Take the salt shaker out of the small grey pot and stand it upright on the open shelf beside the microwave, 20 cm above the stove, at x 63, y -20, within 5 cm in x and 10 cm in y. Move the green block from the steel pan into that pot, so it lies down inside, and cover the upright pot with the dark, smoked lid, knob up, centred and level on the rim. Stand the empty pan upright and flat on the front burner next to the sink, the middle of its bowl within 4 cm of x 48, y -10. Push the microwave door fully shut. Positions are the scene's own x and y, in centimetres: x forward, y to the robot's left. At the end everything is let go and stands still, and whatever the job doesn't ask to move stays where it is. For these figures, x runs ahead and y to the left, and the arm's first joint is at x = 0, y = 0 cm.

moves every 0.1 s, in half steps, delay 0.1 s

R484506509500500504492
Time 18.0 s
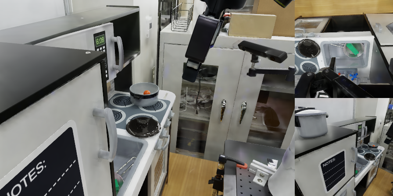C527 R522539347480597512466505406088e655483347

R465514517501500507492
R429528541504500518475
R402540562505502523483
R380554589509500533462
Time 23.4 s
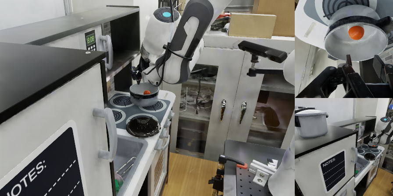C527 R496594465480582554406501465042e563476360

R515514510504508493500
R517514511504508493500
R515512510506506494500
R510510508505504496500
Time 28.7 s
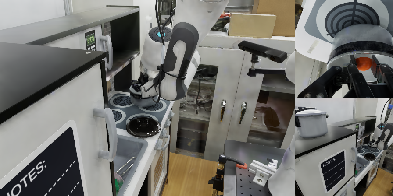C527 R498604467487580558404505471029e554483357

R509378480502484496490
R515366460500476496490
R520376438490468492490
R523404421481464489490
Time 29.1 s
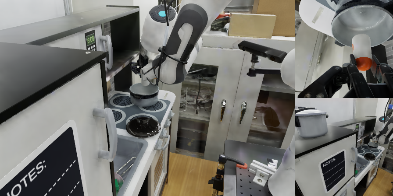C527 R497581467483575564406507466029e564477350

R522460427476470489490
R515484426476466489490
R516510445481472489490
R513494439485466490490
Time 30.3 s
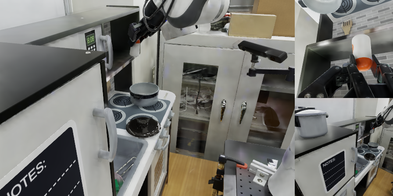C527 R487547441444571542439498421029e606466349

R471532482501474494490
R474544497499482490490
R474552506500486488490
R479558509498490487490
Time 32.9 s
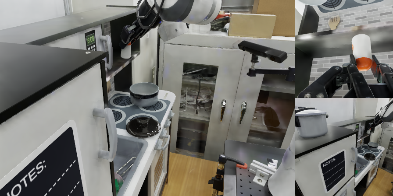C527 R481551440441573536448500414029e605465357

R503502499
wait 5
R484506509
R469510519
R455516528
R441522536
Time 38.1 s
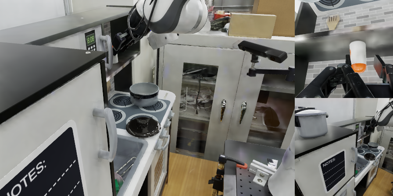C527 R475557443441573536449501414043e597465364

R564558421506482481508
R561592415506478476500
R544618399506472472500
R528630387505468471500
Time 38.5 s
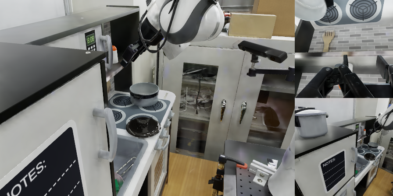C527 R484566431445577532457507410051e602465358

R499620376506460472500
R475614370506456473500
R454608368502454480500
R440608369497456485500
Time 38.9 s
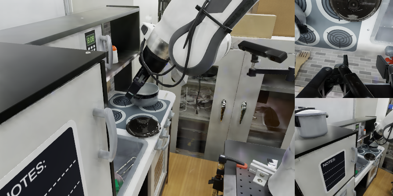C527 R487585408453585523480515403051e598465358

R433610369492456489500
R425612367489456492500
R417610365485456494500
R414610366482456495500
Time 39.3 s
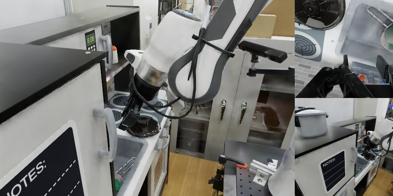C527 R481600388456589510502512401051e586467364

R417598381483462498500
R422588393482466499500
R433568415486474501500
R441554433487478502500
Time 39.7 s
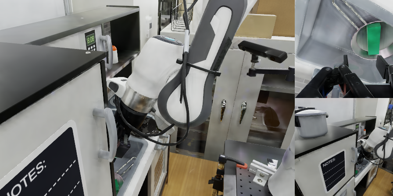C527 R474613371459591496519504402051e573472373

R449540447489484503500
R455530453492486502500
R462518465494490503500
R469510474495492504500
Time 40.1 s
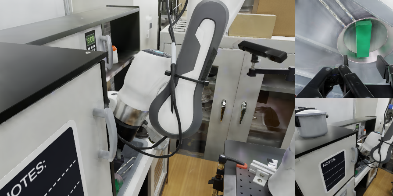C527 R471618366460591490525501403051e566476377

R473504483497494505500
R476502489497496505500
R476502489497496505500
R478502490498496504500
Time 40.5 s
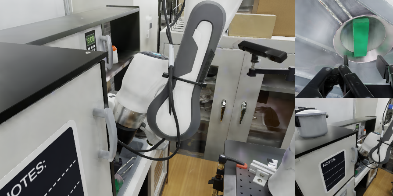C527 R470619365459591490526501403051e565477378

R480504491
R485504494
R490504497
hold
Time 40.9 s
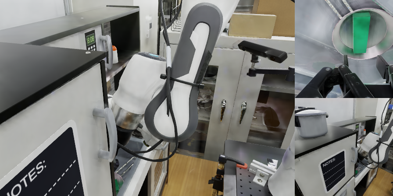C527 R467619364459590489528501404051e563478379

hold
R504498502
R504496502
R504496502
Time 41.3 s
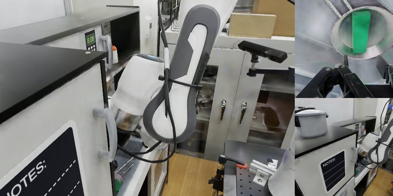C527 R467620363458590488528500404051e562479379

R504496502
R505496503
R505496503
R505496503
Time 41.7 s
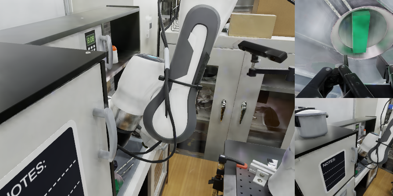C527 R467620363458590488527500404051e562479379

R505496503
R504518500
R504538497502500496500
R504556493
R501568487
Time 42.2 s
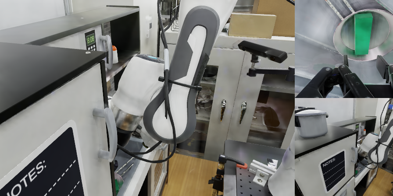C527 R467621365459591489527501404051e561479379

R495568484
R492566486
R489554492
R488546493
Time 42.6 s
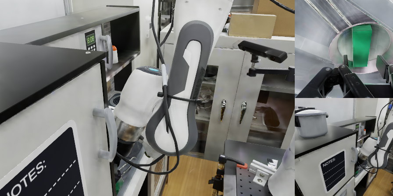C527 R469629363460591489527500404051e556483379

R487532495
R489524496
R489518494
R491514495
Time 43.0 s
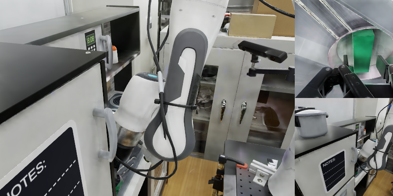C527 R468631363460591489526500403051e553485379

R492514493
R494516494
R494514494500498500460
R495512497500498500460
R496508500500498500460
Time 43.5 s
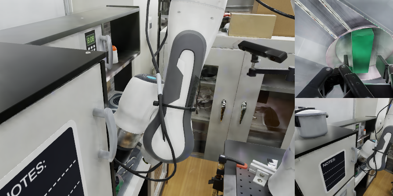C527 R467633362460591489527500404034e552486379

R498504504501498498466
R503504504501500498471
R505502503501500498471
R506502501501500498471
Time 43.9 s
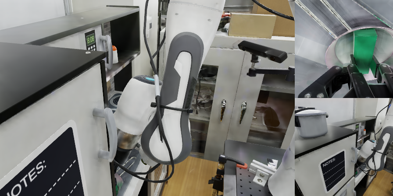C527 R466633362459591489527500404029e552487380

R506502501
R506502501
R506502501
R506502501
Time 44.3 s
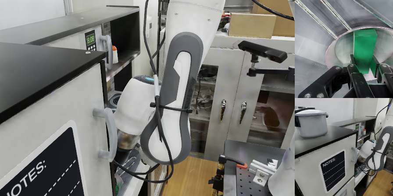C527 R466633363459591489527500404029e552486379

R506482501
R506462501
R506434506499506502490
R504408509499512506490
R513392530501520510490
R529390548501528510490
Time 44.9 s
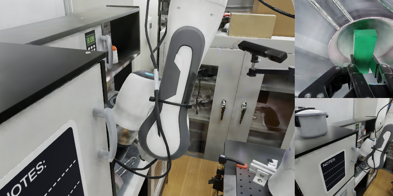C527 R464626364457590490524501403029e556483378

R551390585504540509490
R567388614504548509490
R575392642507552508490
R579396660508552507490
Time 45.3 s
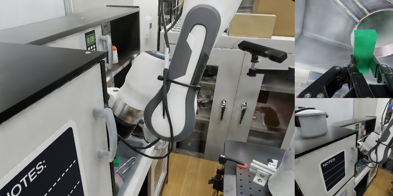C527 R469614379452588501505504400029e567475375

R575402667505548503490
R569408666504544502490
R561414668501540498490
R555418670502536496490
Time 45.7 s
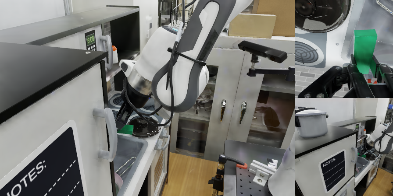C527 R478602405453587515482507402029e579470373

R549426668500532496490
R541428671499530497490
R536442675499528497490
R534456679497528496490
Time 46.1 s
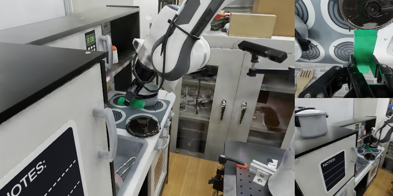C527 R485594432459589521466507406029e585468374

R534480671495526497490
R530500662492522498490
R522518638492518498490
R513528617491516500490
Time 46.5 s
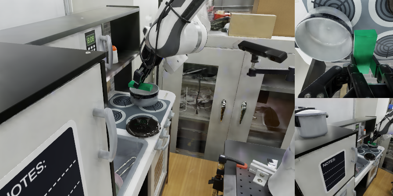C527 R492592455463590524454505411029e585469379

R505528587493512501490
R499522568493508501490
R497514551495506502490
R499506543495504502490
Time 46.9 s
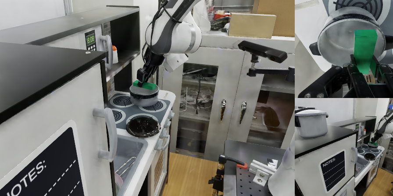C527 R494598466465591522449501414029e582472387

R500498530
R498492520
R498488512
R495488509
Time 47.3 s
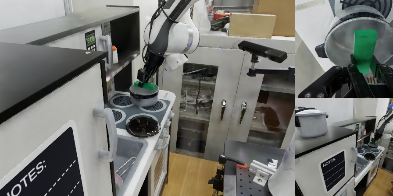C527 R494599469465591521448500415028e581473390

R496488507
R496488507
R498490508
R499492506
R501496503
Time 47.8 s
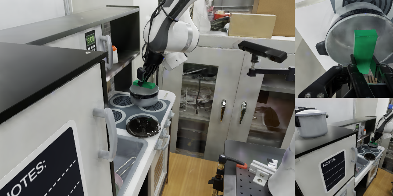C527 R494598470465591521448500415028e581473390

hold
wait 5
R503518499
R503534499
R502554501499500497490
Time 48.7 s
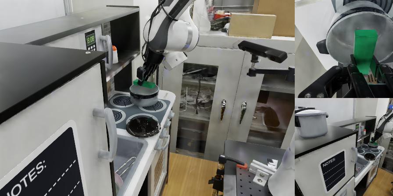C527 R494599470465591521448499414028e581474391

R499566502
R496564507
R495558509
R492546510503502499490
